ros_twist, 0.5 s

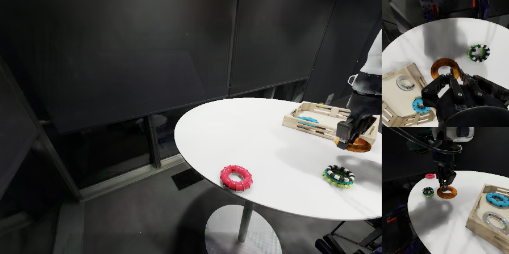R 390 -60 73, 0 1 -100, 17 99 1, 24. Camera 282 555 372, 77 -42 -47, -50 -87 -4

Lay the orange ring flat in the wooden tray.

twist: {linear: {x: 0.178, y: -0.220, z: 0.013}, angular: {x: 0.00, y: 0.00, z: 0.00}}
gripper: {position: 0.000}
